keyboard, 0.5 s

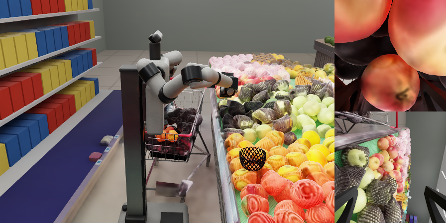R 327 470 1720, 5 28 96, 7 -96 28, 89. L -49 935 2253, -1 95 30, -93 10 -36, 75. Base. Camera 628, 0 34 94, 100 0 0

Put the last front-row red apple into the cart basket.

L> w1 x10
